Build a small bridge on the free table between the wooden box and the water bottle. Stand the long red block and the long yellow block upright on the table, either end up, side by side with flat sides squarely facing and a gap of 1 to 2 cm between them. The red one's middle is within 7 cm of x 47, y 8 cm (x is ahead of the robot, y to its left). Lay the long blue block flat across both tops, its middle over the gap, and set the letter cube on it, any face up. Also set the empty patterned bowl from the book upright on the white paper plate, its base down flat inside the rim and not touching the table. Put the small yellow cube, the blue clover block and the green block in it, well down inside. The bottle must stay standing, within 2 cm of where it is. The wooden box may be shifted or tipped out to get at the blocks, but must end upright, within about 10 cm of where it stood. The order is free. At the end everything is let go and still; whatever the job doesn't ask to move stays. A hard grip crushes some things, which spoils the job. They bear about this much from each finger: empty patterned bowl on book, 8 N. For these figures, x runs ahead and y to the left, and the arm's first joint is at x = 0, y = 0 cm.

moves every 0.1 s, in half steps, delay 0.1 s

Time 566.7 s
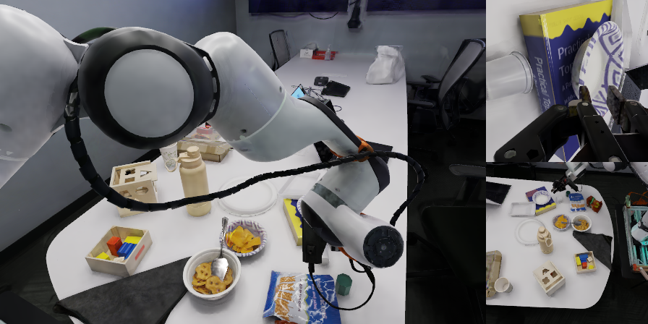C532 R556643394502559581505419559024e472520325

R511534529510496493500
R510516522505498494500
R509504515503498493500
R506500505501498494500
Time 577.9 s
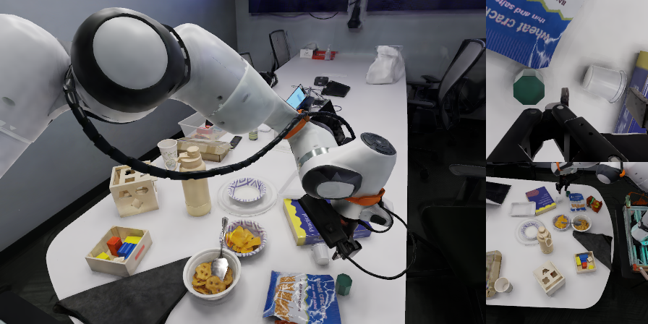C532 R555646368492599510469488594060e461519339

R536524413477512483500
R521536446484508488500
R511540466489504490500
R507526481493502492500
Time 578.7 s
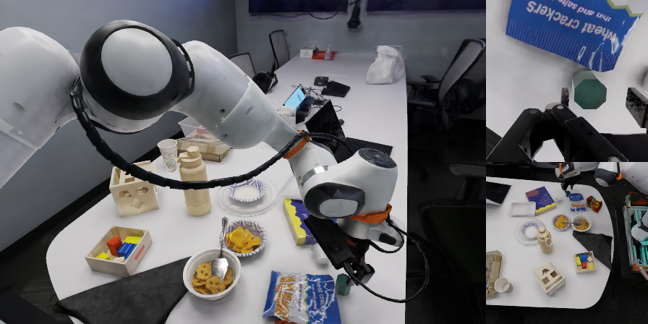C532 R559652357497600501473499596060e462523340

R511492496498502495500
R506494496
R502496496
R500498496
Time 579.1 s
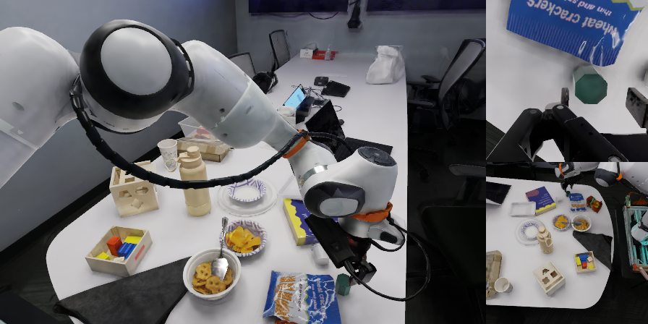C532 R560651357499600500474500596060e461523340

R499500497
R498500495
R498502495
R495502496
R497502497
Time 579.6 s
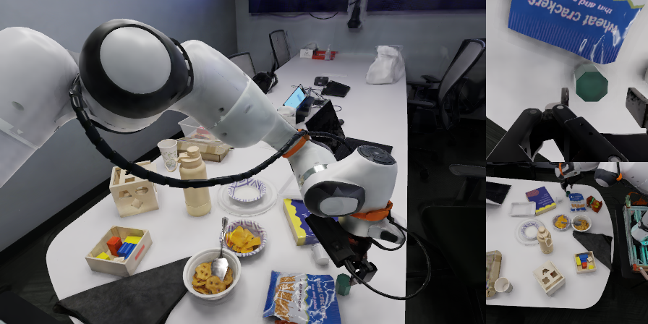C532 R560651357500600500474500597060e461523340

hold
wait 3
R502510501500496500500
R502520501500492500500
R504528502500490500500
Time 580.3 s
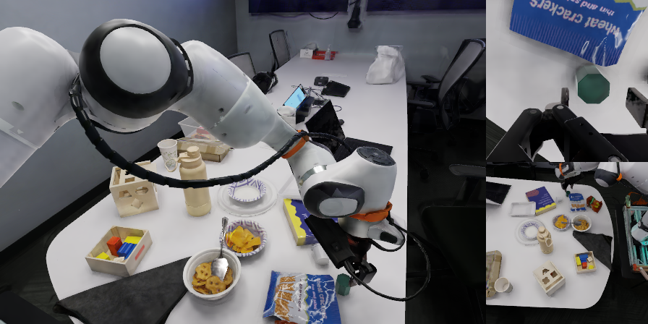C532 R560652357500600499474501596060e461523341

R505532503503488499500
R506526505503490499500
R510516507504492500500
R509508509504494500500
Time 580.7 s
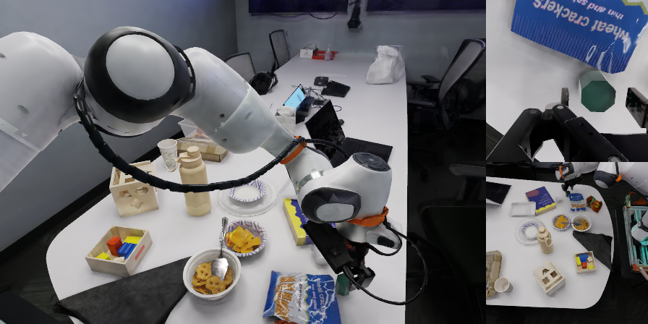C532 R559656356500600498471502596060e461525341

R511504510506494501500
R510502511505494503500
R510504511505494503500
R509518509505496503500
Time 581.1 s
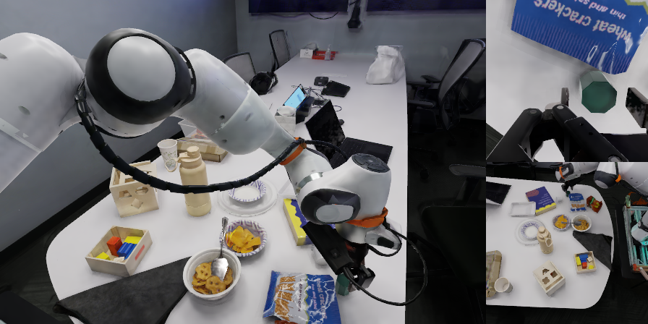C532 R560656356501600498470502595060e462526341

R506532505
R504542502
R504544502
R505532504501500498460
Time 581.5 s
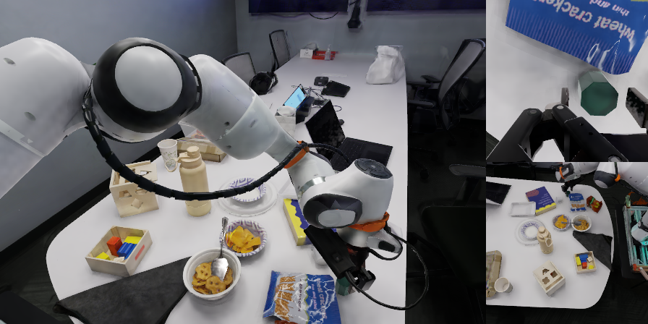C532 R560660356499600499469500595060e463528340

R506520505501500498460
R506510507503500499460
R506502507503500499460
R506500507503502499462
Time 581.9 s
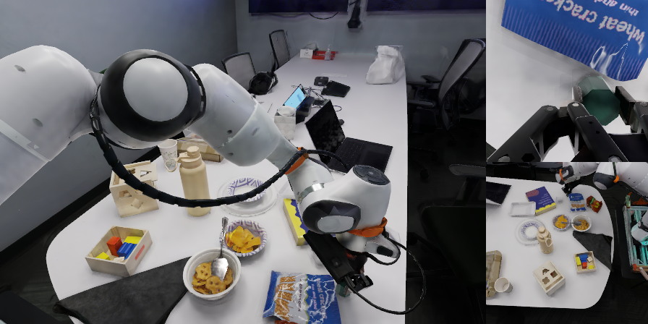C532 R560662356500600499468501595038e464530340

R505502504503502499462
R503490503503502499462
R499476502
R497456501
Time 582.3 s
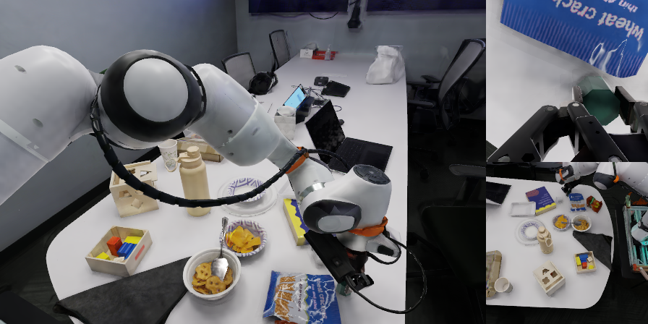C532 R561662357500600499468501595038e464530340

R493438501
R490424498
R481418493
R471426491
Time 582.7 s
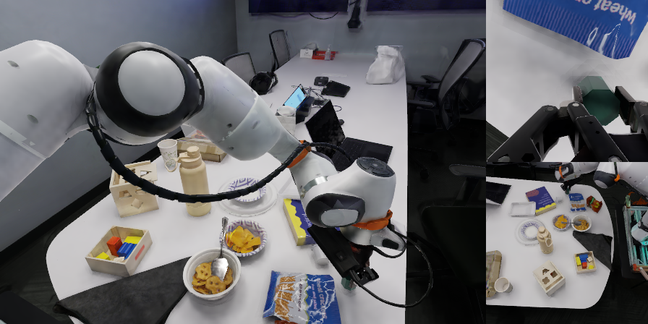C532 R564655358503600501469500595038e464527339

R464438488497500507490
R460456486496498509490
R460470486494498508490
R461480484494498508490
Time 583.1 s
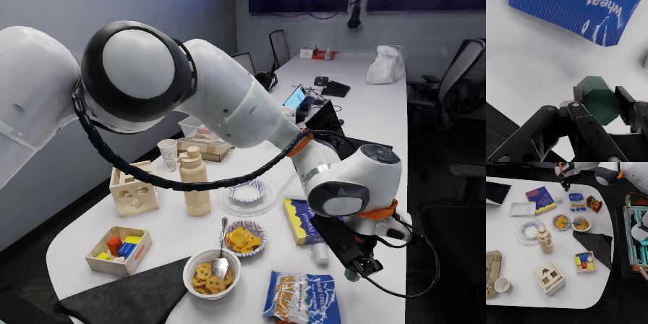C532 R564649358503600503469499595038e463523339

R464484483494498508490
R466484484495498506490
R467482485495498506490
R472482489496498505490
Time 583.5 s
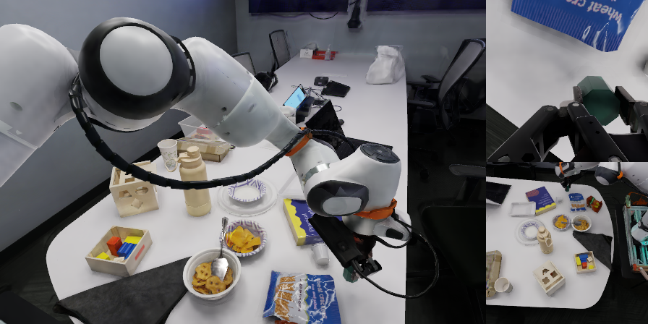C532 R562649357502600501469500595038e462521339

R478486494
R488492497
R495498497
hold
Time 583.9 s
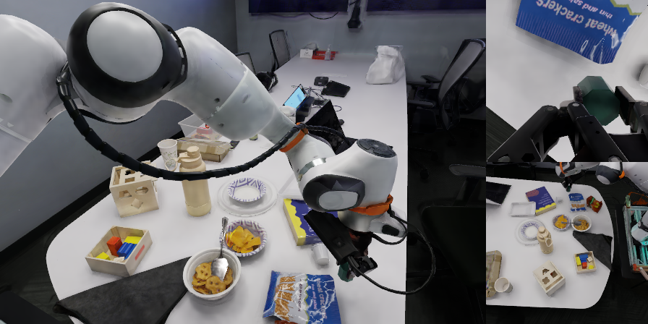C532 R559647357500600500468500595038e460519339

R505504498
R506504501
R508502502
R508502502
R508502502
R508502502
R507504503
R507504503
R499496517500504500490
R489490528500508500490
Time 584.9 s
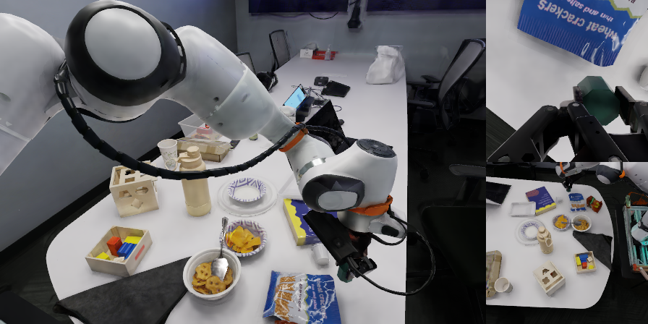C532 R559647356500600500468500595038e460518340

R466480559500518500490
R445470585500528500490
R419464619499540502490
R398460640499546502490
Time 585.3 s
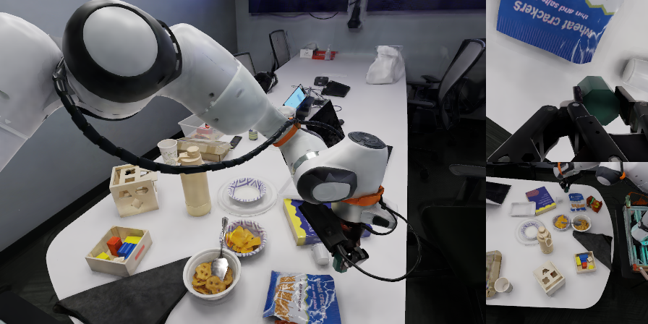C532 R556645365501600501475500597038e457518342

R383468648499552502490
R377478646499556502490
R377488641498558504490
R380494636498558504490
